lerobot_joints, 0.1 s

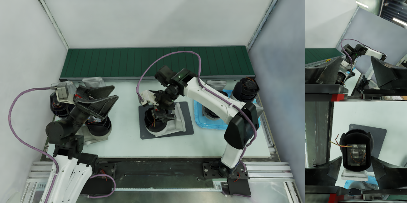R joints 44 101 94 -67 -28 -56, 224 -11 174, -15 50 -86, 97 26 -2, 86. L joints -9 27 31 31 34 -59, 176 161 416, 59 -65 48, -79 -31 53, 87. Camera -175 8 951, 51 2 -86, 1 -100 -2
{"right_j1.pos": 43.8, "right_j2.pos": 101.4, "right_j3.pos": 94.2, "right_j4.pos": -67.5, "right_j5.pos": -27.8, "right_j6.pos": -56.4, "right_grip.pos": 99, "left_j1.pos": -8.6, "left_j2.pos": 26.7, "left_j3.pos": 30.6, "left_j4.pos": 31.0, "left_j5.pos": 34.2, "left_j6.pos": -58.6, "left_grip.pos": 100}

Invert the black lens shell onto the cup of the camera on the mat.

{"right_j1.pos": 43.8, "right_j2.pos": 101.4, "right_j3.pos": 94.2, "right_j4.pos": -67.5, "right_j5.pos": -27.7, "right_j6.pos": -56.4, "right_grip.pos": 95, "left_j1.pos": -8.6, "left_j2.pos": 26.7, "left_j3.pos": 30.6, "left_j4.pos": 31.0, "left_j5.pos": 34.2, "left_j6.pos": -58.6, "left_grip.pos": 100}
